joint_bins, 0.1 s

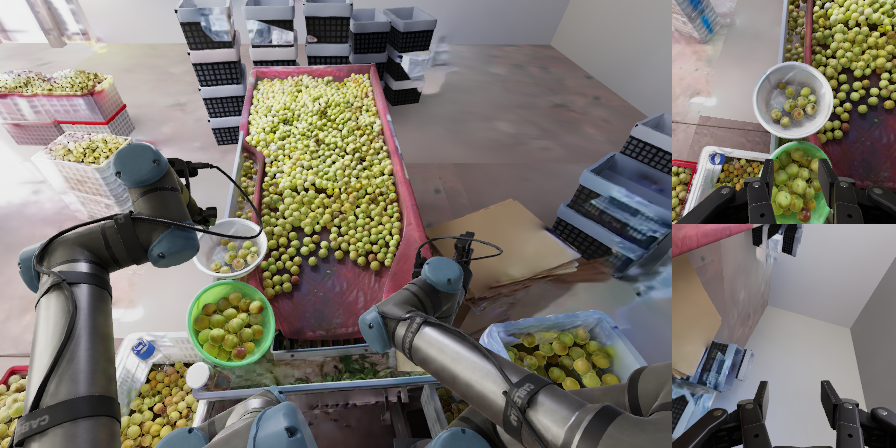R joints -56 -77 -135 -158 -23 82, 480 -382 416, 85 -53 -6, 20 22 96, 52. L joints -61 -69 -116 -62 84 19, 459 319 486, 42 8 -90, 15 -99 -2, 45. Camera -81 -9 1083, 68 -2 -73, 0 -100 2

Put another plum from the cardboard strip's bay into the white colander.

116 124 135 101 101 141 151 138 139 132 111 120 143 130
